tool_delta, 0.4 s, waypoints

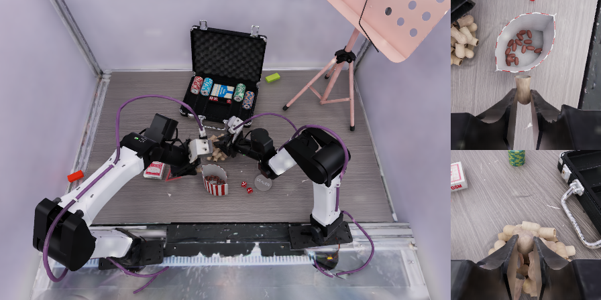R -32 876 508, -86 15 48, 49 1 87, 18. L -99 795 361, 68 73 9, 15 -2 -99, 16. Camera 955, 0 88 47, 100 0 0

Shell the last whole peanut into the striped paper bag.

R502500500500500500511 L504470492505499494496
